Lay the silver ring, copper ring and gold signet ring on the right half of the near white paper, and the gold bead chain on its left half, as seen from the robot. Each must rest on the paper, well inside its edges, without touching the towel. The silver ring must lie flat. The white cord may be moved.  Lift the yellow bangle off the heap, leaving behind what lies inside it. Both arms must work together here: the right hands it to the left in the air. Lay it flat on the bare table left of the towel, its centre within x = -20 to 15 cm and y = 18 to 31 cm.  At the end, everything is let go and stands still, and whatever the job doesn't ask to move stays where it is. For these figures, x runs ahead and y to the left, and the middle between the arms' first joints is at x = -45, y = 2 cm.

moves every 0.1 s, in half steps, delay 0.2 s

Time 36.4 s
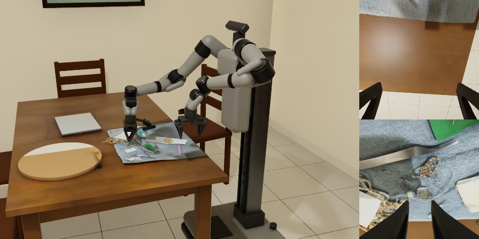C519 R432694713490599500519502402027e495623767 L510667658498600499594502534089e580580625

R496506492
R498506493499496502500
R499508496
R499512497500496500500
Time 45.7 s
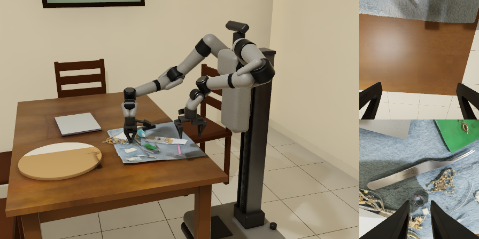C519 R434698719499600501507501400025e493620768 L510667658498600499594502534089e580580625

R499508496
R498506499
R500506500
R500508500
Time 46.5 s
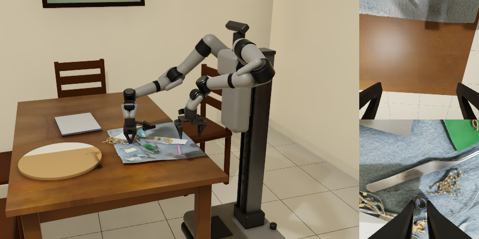C519 R433700719499600501507501400014e493620767 L510667658498600499594502534089e580580625

R503506497
R503508497
R504506495
R504506495
R504506495
R504506495
R504506495
R504506495
R504506495
R504506495
R504506495
R504506495
R504506495
R504506495
R504506495
R504498495
R504490495
R504466499
R501440504
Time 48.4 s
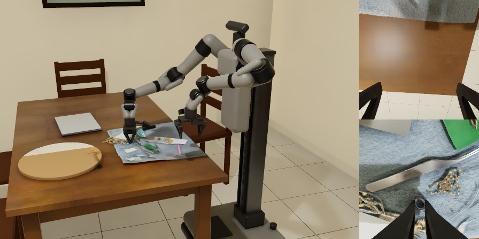C519 R433700719499600500506500400012e493620768 L510667658498600499594502534089e580580625

R515434522504512501500
R532434530504522501500
R569460550504534499500
R599490567507546498500
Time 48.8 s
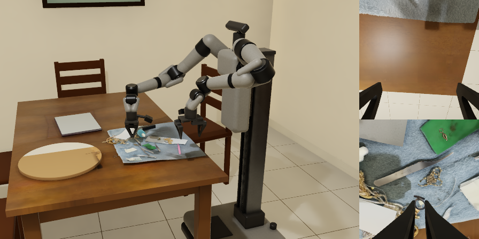C519 R436691717500600499503499400012e494619775 L510667658498600499594502534089e580580625

R612520574508544496500e551470620
R601524568506542496500e544460592
R570522548503532499500
R550524533502524501500
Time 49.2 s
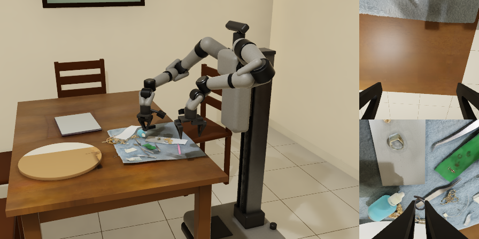C519 R456686726499600500472500404012e503615801 L510667658498600499594502534089e580580625

R534540518501514498500
R526544509499506496500
R508542507
R504538501
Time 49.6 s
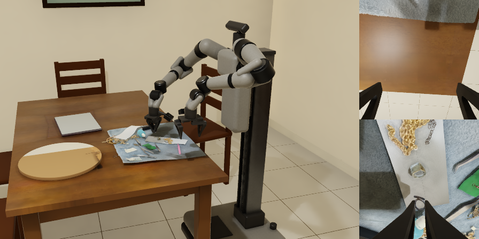C519 R464691731499600500458500409012e508614808 L510667658498600499594502534089e580580625

R505528498
R507520498
R505510498
R504506499
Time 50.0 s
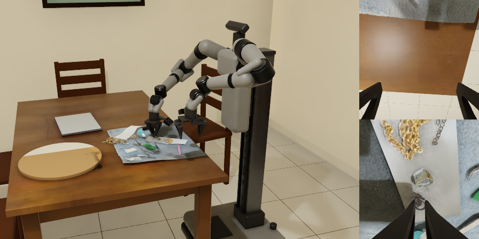C519 R464697733499600501456500410012e508617807 L510667658498600499594502534089e580580625

R504502499
R504502499
R504502499
R504502499
R504502501
hold
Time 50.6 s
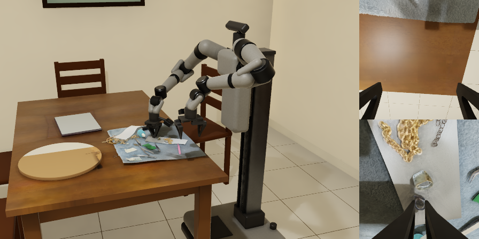C519 R464698732499600501456500410012e508617807 L510667658498600499594502534089e580580625

hold
R500500500500498500510
R500500500500498500510
R499500502502500501507
hold
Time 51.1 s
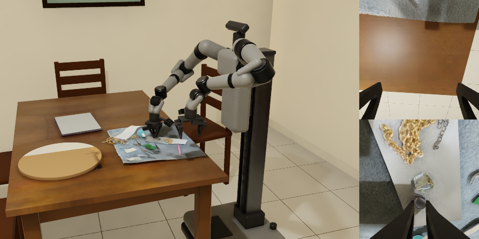C519 R465698732500600501457500410014e508617807 L510667658498600499594502534089e580580625

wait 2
R500494500
R501488498
R500470500
R500452500
R480442491500508500515
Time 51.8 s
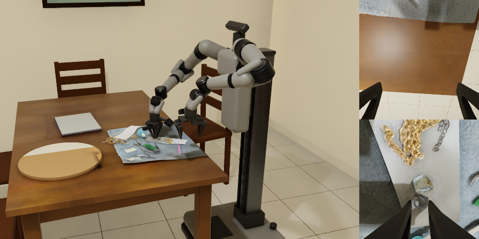C519 R465698732500600501458501409020e508617807 L510667658498600499594502534089e580580625

R465444479502514501515
R436458454501522503508
R419476429497528501500
R419496424498530499500e458522411
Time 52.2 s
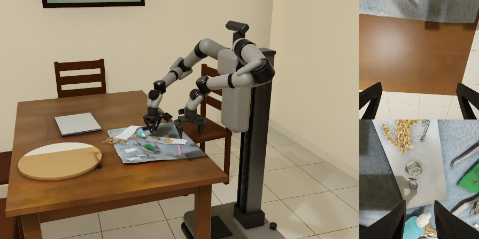C519 R461688729500600502452502412034e506615805 L510667658498600499594502534089e580580625

R426504427500526500500e459512407
R441512439499520502500
R459524449497514501500
R476530472498510499500
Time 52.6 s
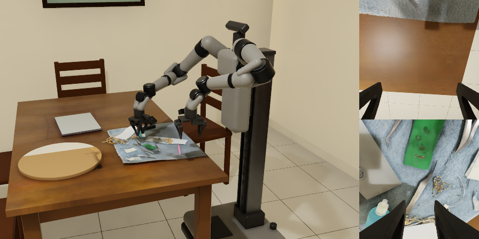C519 R446688718500600502436501423034e499619790 L510667658498600499594502534089e580580625

R488534487e493500472
R496528492e495494485
R501522498
R496504494
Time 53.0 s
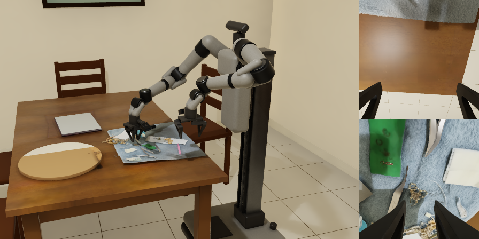C519 R440695712500600501431501428034e497622780 L510667658498600499594502534089e580580625

R498498495
hold
hold
hold
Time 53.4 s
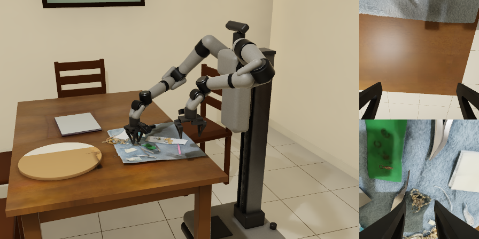C519 R441697711500600501431501428034e497622779 L510667658498600499594502534089e580580625

hold
R496502499
R496506499
R495508502
R496506499
R496506499
R498508499
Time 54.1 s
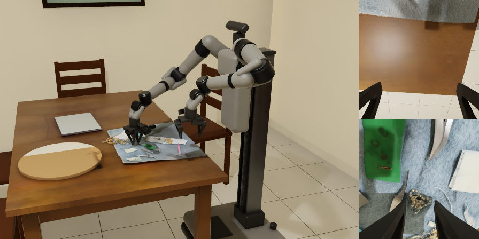C519 R440698712501600501431501428034e497622779 L510667658498600499594502534089e580580625

R498508499e496492494
R498508499e496490494
R500508500
R499506497
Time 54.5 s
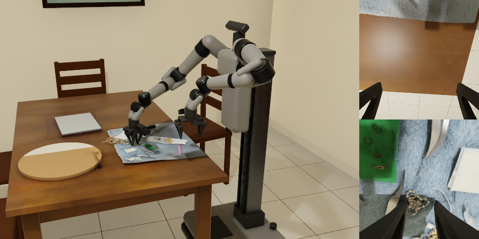C519 R439700712500600501431501428034e497622778 L510667658498600499594502534089e580580625

R501504498
R500506500
R501508498
R501506498500500500486
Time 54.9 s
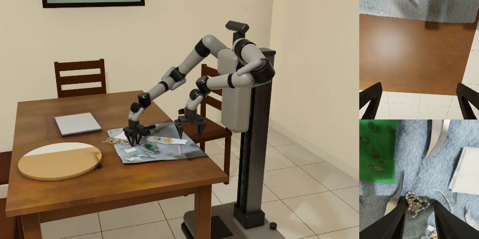C519 R439701712500600501430501428034e496621777 L510667658498600499594502534089e580580625

R501504498500500500486
R500502500500500500493
hold
hold
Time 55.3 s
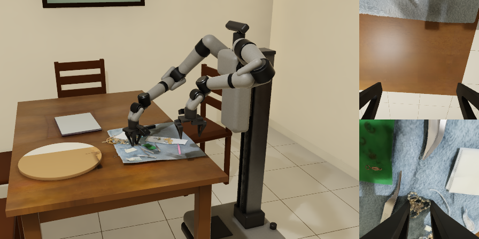C519 R439701711500600501430500428024e496621777 L510667658498600499594502534089e580580625

hold
R500502500500500500506
R499500502
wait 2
R500494500
R500488500
R503464499
R504444499
R521434507503504499500
R536434511
R577458517503508499500
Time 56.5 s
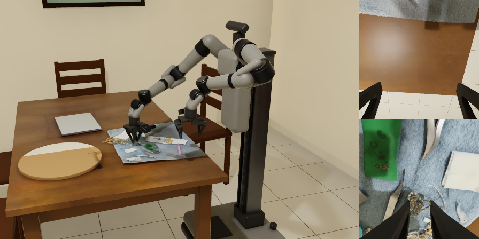C519 R440694710499600500431499428024e496619780 L510667658498600499594502534089e580580625

R602478524501512498500e513468558
R624494527501512496500e517472555
R624498527503514499500
R624498523500514500500
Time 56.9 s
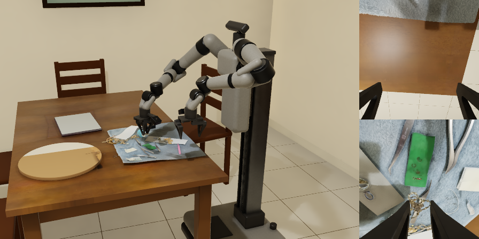C519 R457685712499600500427499432024e498613790 L510667658498600499594502534089e580580625

R625500519500512500500
R607506521501512498500
R590510515500510500500
R566520513500508500500
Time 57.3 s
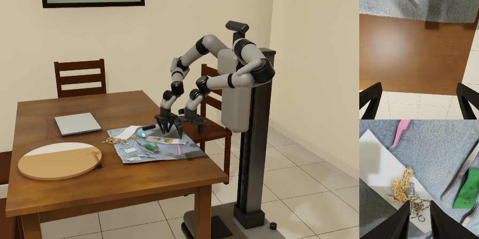C519 R483686716500600501421500438024e501612797 L510667658498600499594502534089e580580625

R553526506501506498500
R528532504
R515536499
R506538502
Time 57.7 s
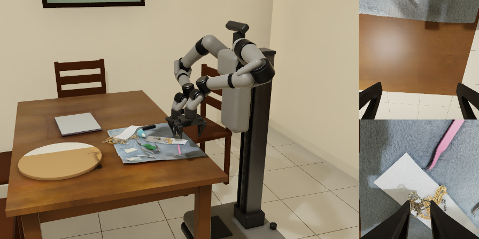C519 R495690718499600501418500443024e504614798 L510667658498600499594502534089e580580625

R506534500
R505524498
R503516497
R501506498
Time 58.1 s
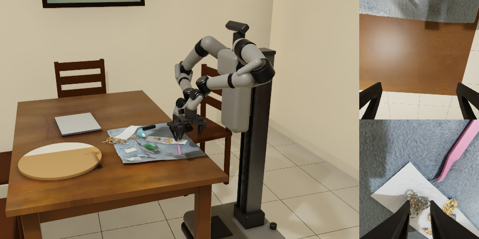C519 R496697719500600502418501443024e505618797 L510667658498600499594502534089e580580625

hold
hold
hold
hold
